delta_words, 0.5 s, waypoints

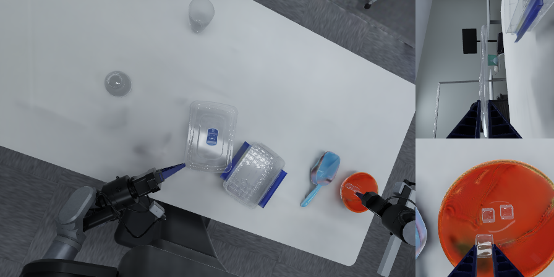R 690 762 -230, 16 96 22, 82 0 -58, 18. L 43 716 -102, 94 0 34, 0 100 0, 10. Camera 852, 16 99 -3, 99 -16 0

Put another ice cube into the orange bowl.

R right 5 down 16 near 2 cw 1 close 18 L up 1 close 10
